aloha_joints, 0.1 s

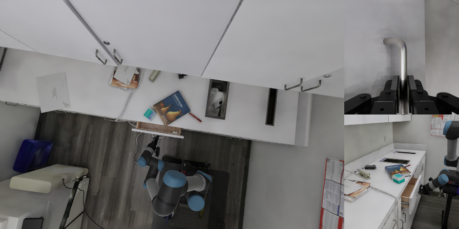R joints -284 -123 -128 -27 46 176, 399 354 -127, 65 -26 -72, -74 1 -67, 8. Camera 479 235 1349, 9 1 -100, 13 -99 0
[-4.950, -2.155, -2.225, -0.464, 0.808, 3.070, 0.10]

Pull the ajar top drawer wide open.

[-4.919, -2.139, -2.246, -0.487, 0.816, 3.109, 0.00]
